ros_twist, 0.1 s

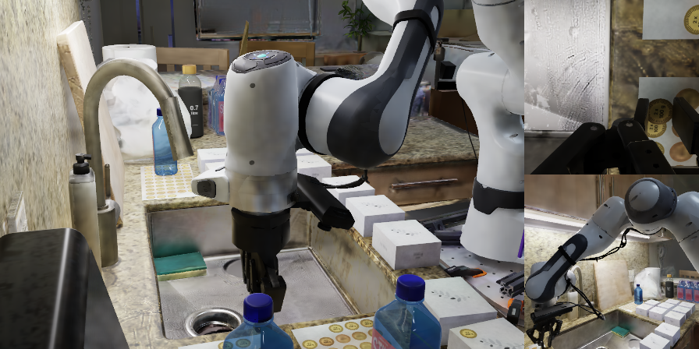R 609 174 37, 0 -1 -100, 15 99 -1, 18. Camera 875 772 459, -39 -87 -32, -91 41 0

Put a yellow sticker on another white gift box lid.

twist: {linear: {x: 0.001, y: -0.001, z: 0.073}, angular: {x: 0.00, y: 0.00, z: 0.00}}
gripper: {position: 0.009}
